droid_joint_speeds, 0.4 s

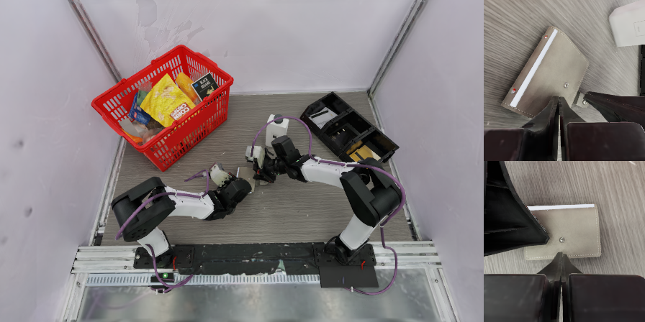R joints 35 97 49 1 -33 -30, 281 -16 57, 17 78 -60, 98 -21 1, 0. L joints -58 94 34 16 -38 -85, 260 25 39, 82 -16 -55, 33 -66 68, 0. Camera -171 10 952, 50 2 -86, -1 -100 -3

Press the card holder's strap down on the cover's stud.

[0.00, 0.00, 0.00, -0.01, 0.00, -0.01, 1.00, 0.00, 0.00, 0.00, 0.00, 0.00, 0.00, 1.00]
